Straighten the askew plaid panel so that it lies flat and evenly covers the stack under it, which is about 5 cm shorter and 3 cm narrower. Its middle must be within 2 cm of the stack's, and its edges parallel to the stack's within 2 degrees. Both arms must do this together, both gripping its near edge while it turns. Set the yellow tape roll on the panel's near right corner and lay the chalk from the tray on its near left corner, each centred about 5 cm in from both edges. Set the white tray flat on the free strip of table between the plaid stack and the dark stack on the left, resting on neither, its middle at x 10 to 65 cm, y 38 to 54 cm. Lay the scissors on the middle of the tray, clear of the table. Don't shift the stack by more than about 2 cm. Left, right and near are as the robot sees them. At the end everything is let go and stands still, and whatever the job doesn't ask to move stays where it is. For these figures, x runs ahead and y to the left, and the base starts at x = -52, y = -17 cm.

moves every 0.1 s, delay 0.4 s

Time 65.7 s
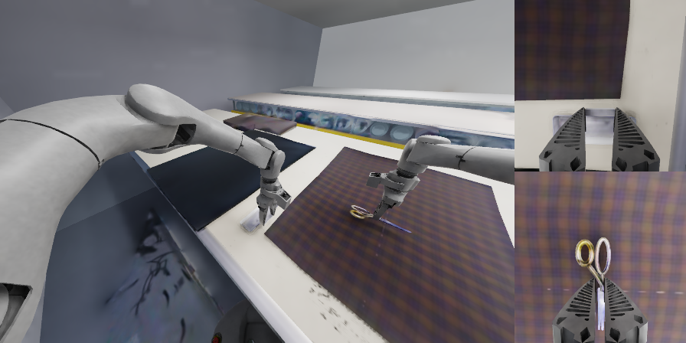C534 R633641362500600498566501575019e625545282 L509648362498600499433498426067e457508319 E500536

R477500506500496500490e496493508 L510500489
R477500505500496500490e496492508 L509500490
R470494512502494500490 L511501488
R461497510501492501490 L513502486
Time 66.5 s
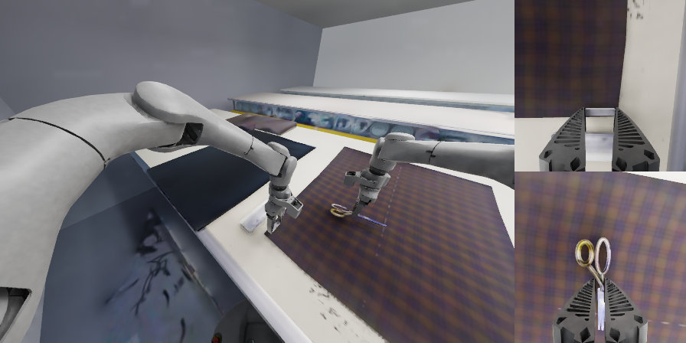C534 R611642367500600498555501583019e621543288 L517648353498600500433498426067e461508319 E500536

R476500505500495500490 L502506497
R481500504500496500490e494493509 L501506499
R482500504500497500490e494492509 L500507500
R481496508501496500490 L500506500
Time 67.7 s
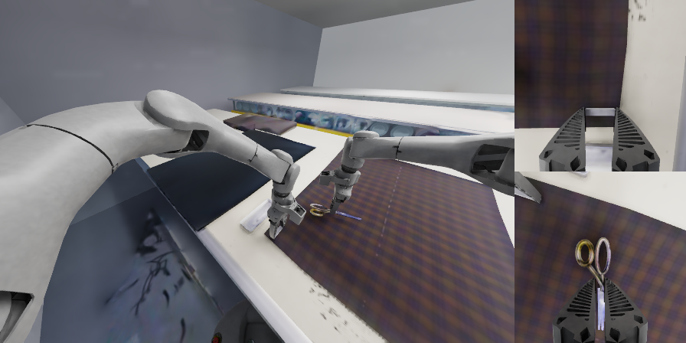C534 R588642371501600498541502591019e614541298 L519653350498600499433498426067e463511319 E500536

R494498504 L500502502e497505502
R497500502 L500502502
hold
hold
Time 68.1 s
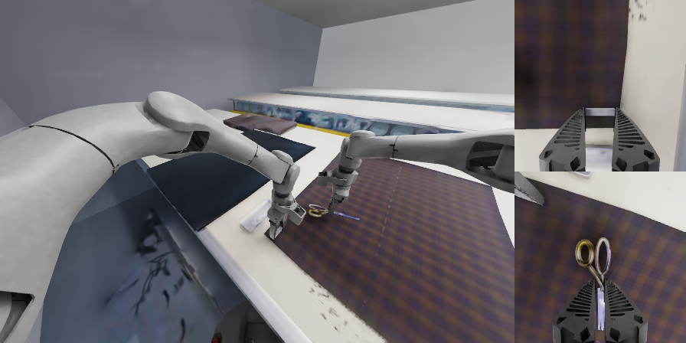C534 R586642371501600498540502592019e613540299 L519653350498600499433498425067e463511319 E500536

R498500499
R498500499
hold
hold
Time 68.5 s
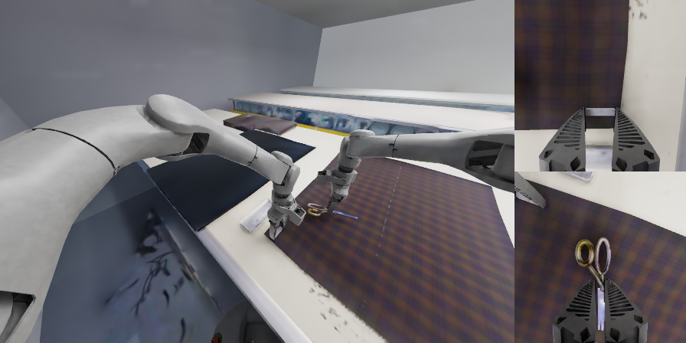C534 R585642372501600498539501592019e613540300 L519654350498600499433498426067e463512319 E500536

hold
hold
L500500500500500500521
L500500500500500500521
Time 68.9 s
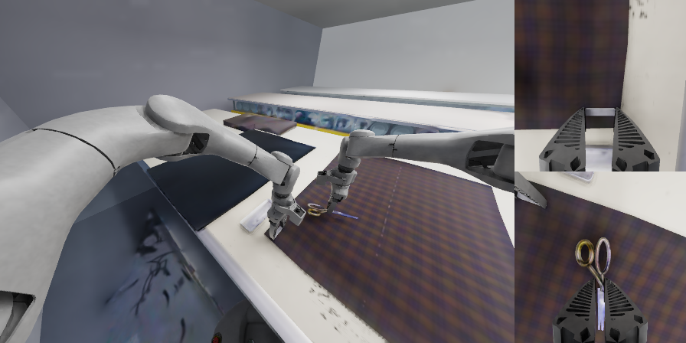C534 R585642371500600498539502592019e613540299 L519654350498600499433498426067e463512319 E500536

L500500500500500500515
hold
hold
hold
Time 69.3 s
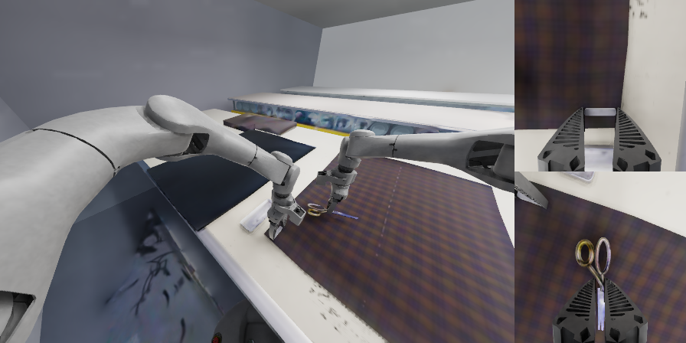C534 R585642371500600498539502592019e613540299 L519654350498600499433498426078e463512319 E500536

hold
L500485500
L500470500
L501474500
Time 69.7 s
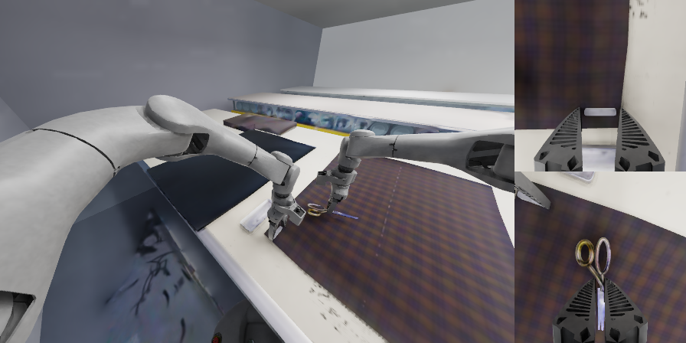C534 R585642371500600498539502592019e613540299 L519654350498600499433498426086e463512319 E500536

R485500502500495500490 L486488503500495500500
R470500503500490500490 L473495503499491499500
R462501504501487499490 L466496506499490499500
R477501504501492499490 L477497504499493500500
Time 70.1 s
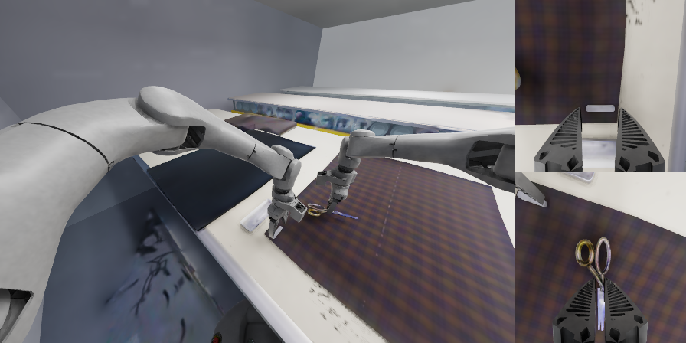C534 R585642371500600498539502592019e613540300 L519648350498600500433498426086e461508319 E500536

R477500504500492499490 L478497504500493500500e477500501
R472501505500489499490 L472497504499491499500e471500500
R465501505501487499490 L465498505499490499500
R478500505501492499490e488493510 L476498503499493499500
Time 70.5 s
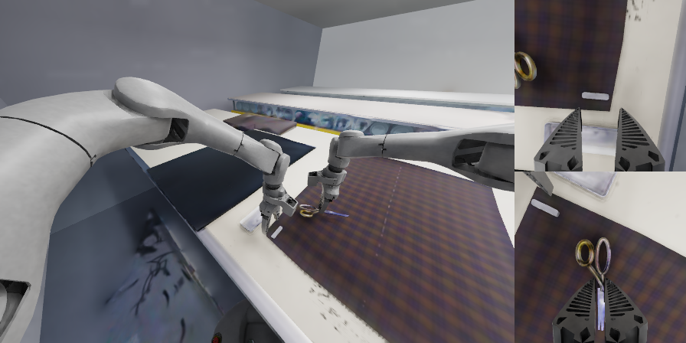C534 R573642372500600498528502596019e609540303 L510645352499600499440498420086e453505319 E500536

R477500504501491499490e486493510 L478496503499493499500
R469498507501489500490 L472497504499491499500
R464500506501488500490 L466496505500489499500
R479501504501492499490 L478497503500493500500
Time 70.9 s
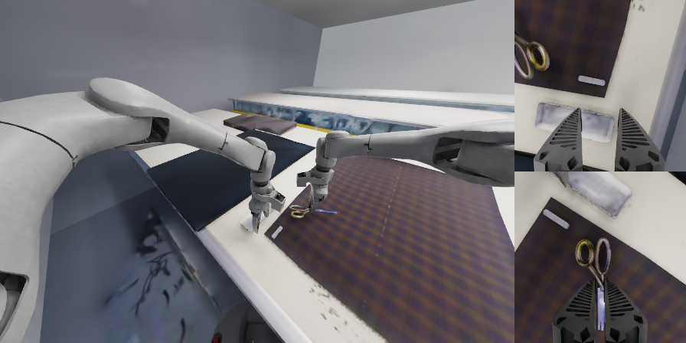C534 R561643373500600498513502599019e603539308 L498644355500600499450499413086e442505319 E500536

R479501503500491499490 L477497503499493500500
R473502504500488498490 L470497504499491499500e473502493
R467502503500487499490 L465496505499489499500e469502491
R468502502500487499490 L465497505500489499500
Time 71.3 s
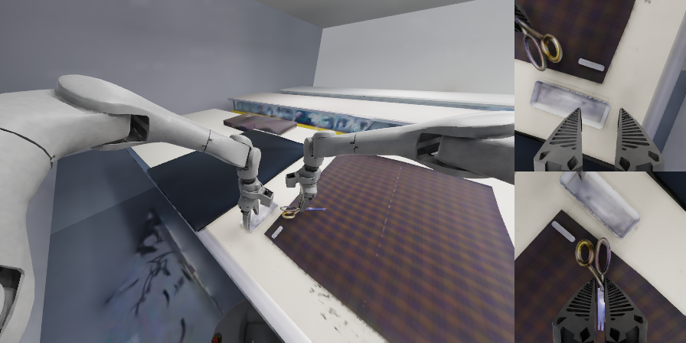C534 R550642374500600499501501600019e598538311 L489643357501600499460499409086e435504317 E500536

R470502502501486499490e478494509 L464497506500489499500
R471503502501487499490e479493508 L465496507500489499500
R469498504501487500490 L465496507500489499500
R470499503501486500490 L465497506499489499500
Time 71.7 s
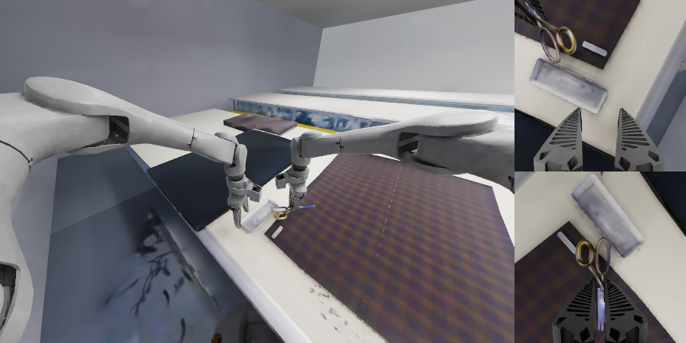C534 R538642375500600498486502599019e590538315 L477642359502600498471498404086e426504315 E500536

R474500502501487499490 L466497506499489499500
R474501502500487499490 L466497506500489498500e476505487
R473502501500486499490 L466497506500489498500e476507486
R473503501501486499490e475496504 L465499506500489499500
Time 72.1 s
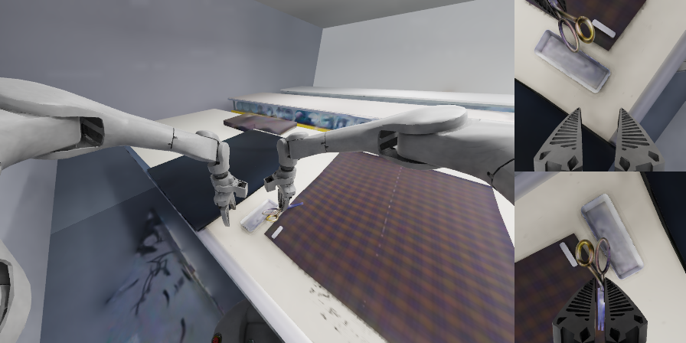C534 R526642375500600499468501595018e582537318 L462641362503600499485499401086e416504311 E500536

R473502501501487499490e474496503 L465499506499489499500
R469498503501487500490 L464498507500489499500
R473499502500488500490 L468497507500491499500
R484501501500492499490 L481498505500495499500
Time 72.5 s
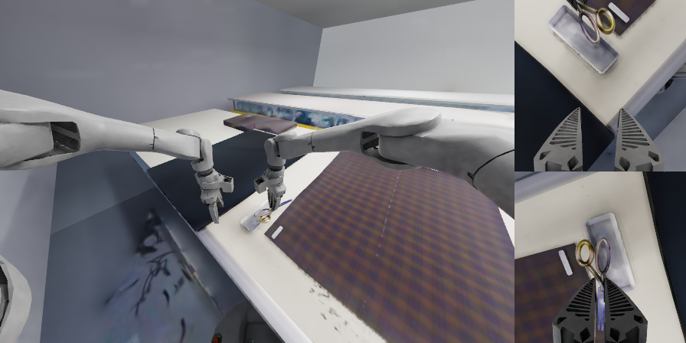C534 R515643376501600499451502587018e574538319 L449640365505600499500499400086e408505306 E500536

R487501501501493499490 L485498505501496499500
R487501502501493499490e485496500 L484498504501495499500
R487501501500494500490e485495500 L484498504500495499500
R487498503501495500490 L487499503500497500500
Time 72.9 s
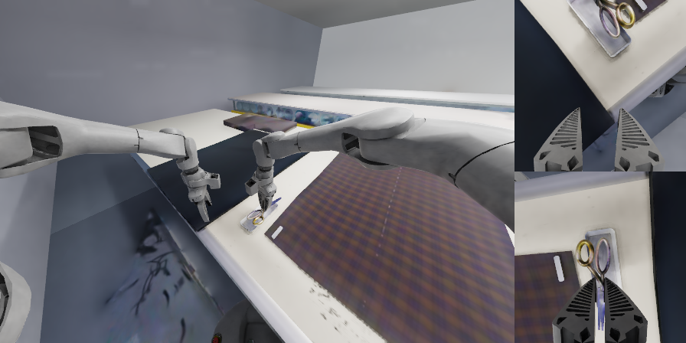C534 R504642376501600499437502578018e565537320 L435639367506600499514498401086e403506302 E500536

R491499503501496500490 L491499502500498500500
R494500502501497500490 L493499502500498499500e494505496
R497501501501497499490 L494499503e495505496
R498502502 L494502499500498500500
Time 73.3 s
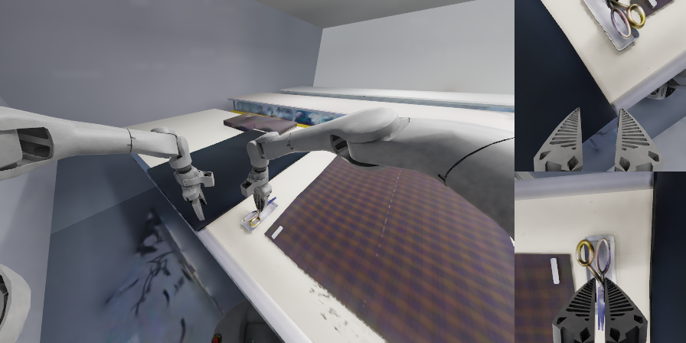C534 R499643376502600499431502572018e559537320 L429639368506600500521498402086e401507301 E500536

R498502502500498499490 L495501500
R498502502500498499490e492495500 L495501500500498500500
R497501501501497499490e493493500 L495500501
R495496504 L497500500
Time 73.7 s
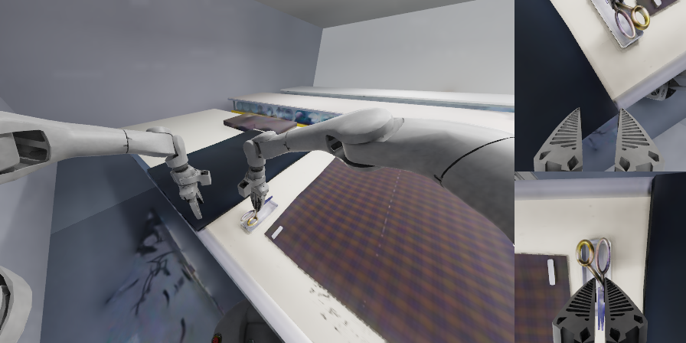C534 R496642376501600500428501569018e556537320 L426638369507600500523498403086e400508300 E500536

R498498503
R500499503
R500499503
R500499503
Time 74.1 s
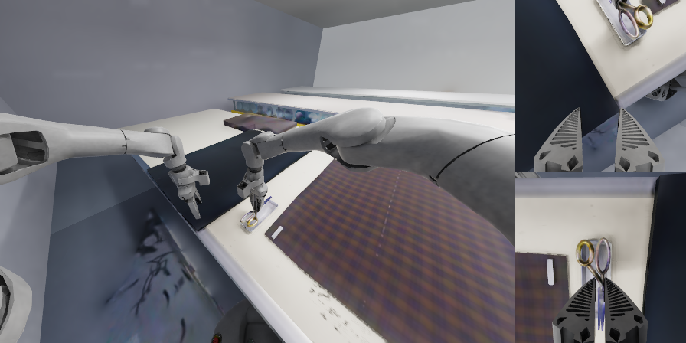C534 R495643376502600499426502567018e554537320 L424638370506600500525499403086e399508299 E500536

R500499503
R500499502
hold
hold
hold
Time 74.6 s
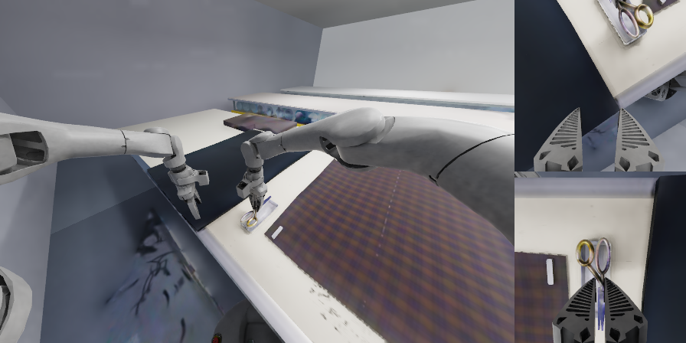C534 R495643376502600500426502567018e554537320 L424638370506600500526499403086e399508299 E500536

hold
R501510501
R503519502
R502520499
R503515497
R502508498499500500524
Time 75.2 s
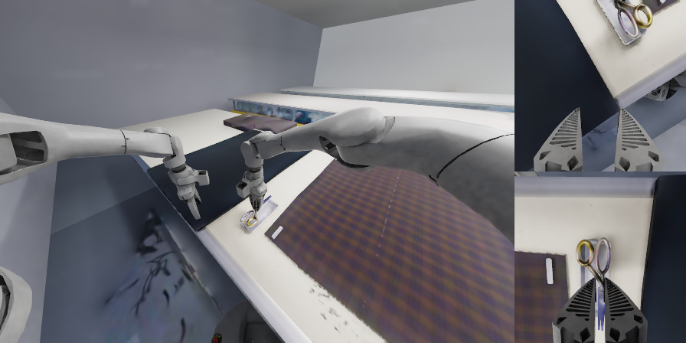C534 R495643377502600501426501567018e553537319 L424638370506600500525499403086e399508299 E500536

R502505498499500500524
R502503498499500500521
R502503497499500499505
R502503497
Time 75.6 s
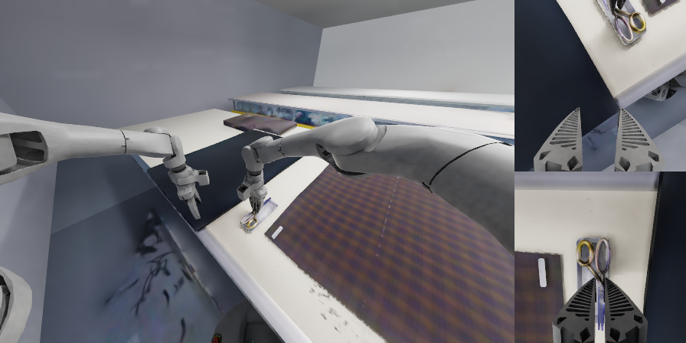C534 R495648377501600500426501567020e552541319 L424638370506600500525499403086e399508299 E500536

R501502498
R502502499
R501486499
R501471499
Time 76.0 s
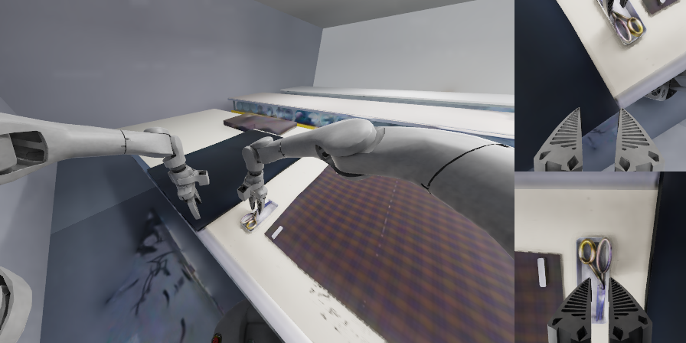C534 R495648377502600500426501567040e552541319 L424638370506600500525499403086e399508299 E500536

R500461503501501501515
R499461504501501501515
R499461503500501501523
R498462503500501501517e502471501
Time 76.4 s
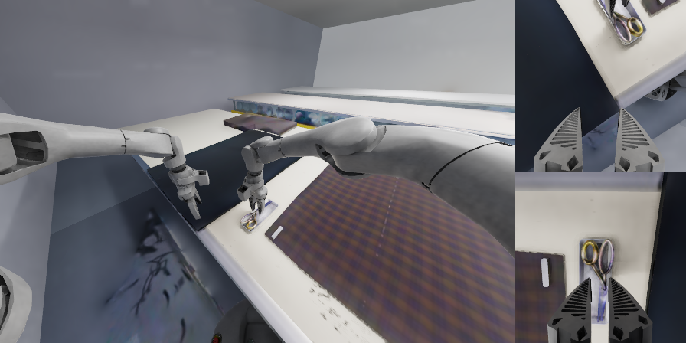C534 R496646376503600499425503566040e553539319 L424638370506600500525499403086e399508299 E500536

R498476503501501500509e500479500
R497488503
R497497501
R498497502
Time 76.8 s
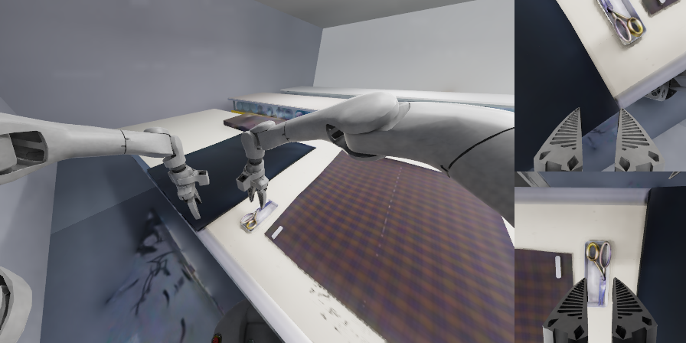C534 R496632376502600499425502567063e556530320 L424638370506600500525499403086e399508299 E500536

R498497502
R498498502
R498498502
R499499501
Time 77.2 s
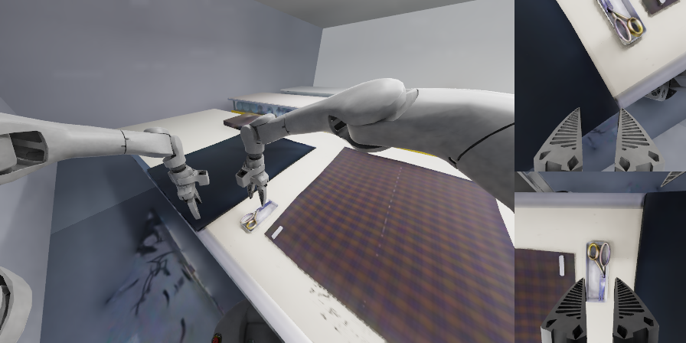C534 R496628376503600500425502566068e556526320 L424638370506600500525499403086e399508299 E500536

hold
hold
hold
hold
hold
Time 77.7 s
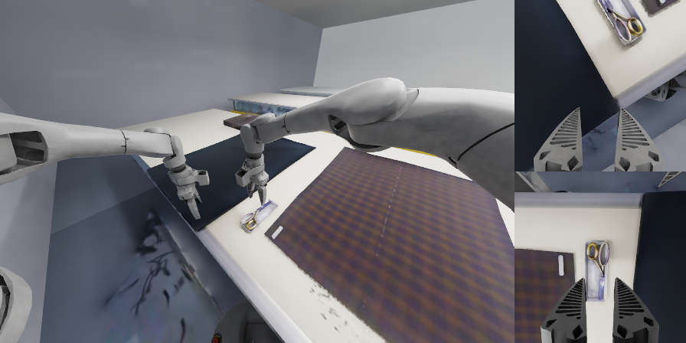C534 R496628377502600500426502567068e556525320 L424638370506600500525499403086e399508299 E500536

hold
hold
hold
hold
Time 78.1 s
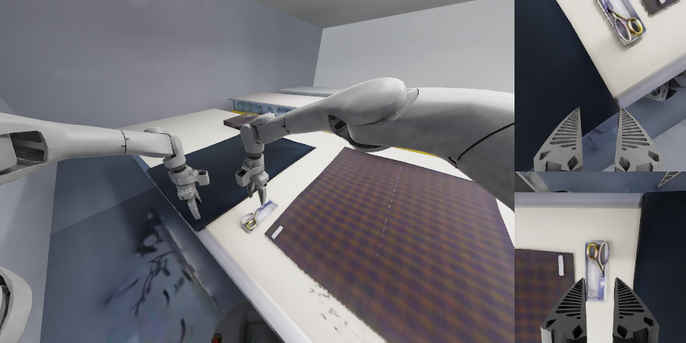C534 R496628377502600500426502567068e556525320 L424638370506600500525499403086e399508299 E500536

hold
hold
hold
hold
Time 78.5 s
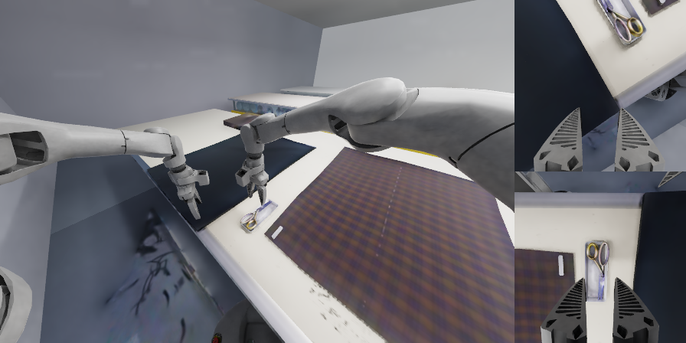C534 R496628377502600500426502567068e556525320 L424638370507600500525499403086e399508299 E500536

done
